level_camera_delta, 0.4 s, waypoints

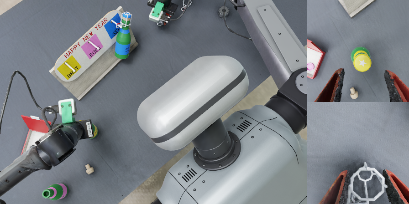R 27 1031 591, -14 94 -32, -91 1 41, 37. L -227 857 135, -6 93 37, 99 0 16, 46. Camera 1064, 0 97 24, 100 0 0

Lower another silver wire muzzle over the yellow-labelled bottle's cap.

R498484497500500500463 L500500500500500500499
